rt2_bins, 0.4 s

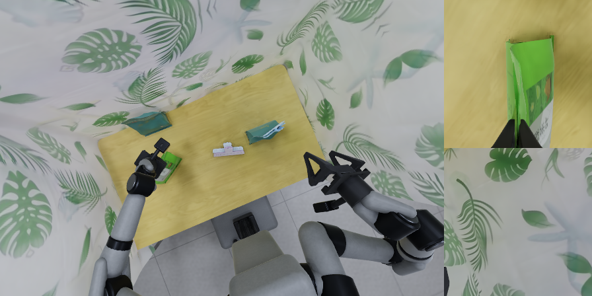R 281 -246 520, 78 5 -63, 28 86 42, 89. L 457 230 196, 13 -13 -98, -84 -55 -4, 2. Camera 365 -7 1031, 5 -3 -100, -37 -93 1

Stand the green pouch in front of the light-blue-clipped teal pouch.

0 128 129 134 128 128 128 3 127 126 137 128 128 128 255
